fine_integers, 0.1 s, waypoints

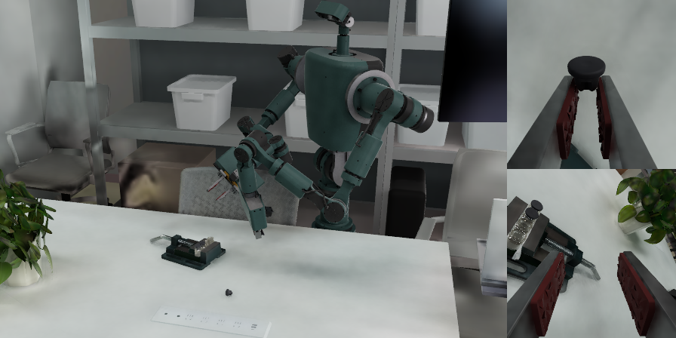R 473 98 168, 85 30 -42, 52 -49 70, 32. L 390 249 88, -21 -17 -96, 9 98 -19, 11. Camera 947 1738 870, -32 -88 -34, -94 34 0
47344,9822,16774,19970,13923,14968,3217,39016,24948,8840,-1655,-29219,2638,1057

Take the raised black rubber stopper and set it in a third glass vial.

47267,11103,16630,19978,14562,15371,3164,41608,24428,9668,-510,-28597,4000,414
